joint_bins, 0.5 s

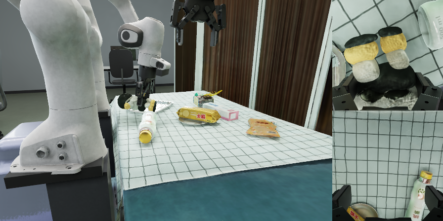R joints 0 -40 -1 -154 -1 112 45, 325 -260 309, -3 -1 -100, -100 1 3, 85. L joints -3 -12 -40 -168 -18 146 -40, 217 68 86, -16 10 -98, -52 -85 0, 64. Camera 105 -795 280, 23 94 -26, 97 -24 -1

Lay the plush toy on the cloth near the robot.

128 128 128 128 128 128 128 255 123 129 123 131 129 126 126 72
